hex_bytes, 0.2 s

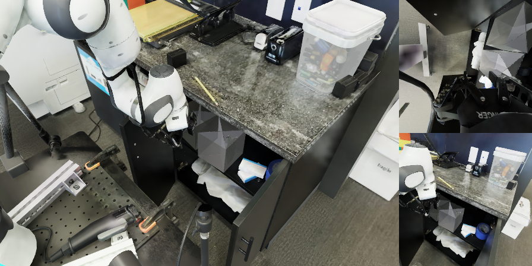R -52 803 752, 15 98 15, 58 -21 79, 61. Camera 1055, 0 71 70, 100 0 0

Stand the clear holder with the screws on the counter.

7588408FA74F80082A22B
